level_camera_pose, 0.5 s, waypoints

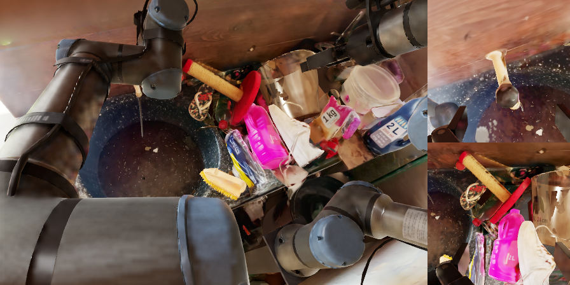R 322 383 447, -22 88 43, 90 1 43, 88. L -104 601 543, -27 92 28, 96 23 18, 88. Camera 794, 17 86 48, 98 -20 0
R580596362478588543590501543088 L474650386473592528596523518088

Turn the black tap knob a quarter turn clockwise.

L472657388473592529596523518046
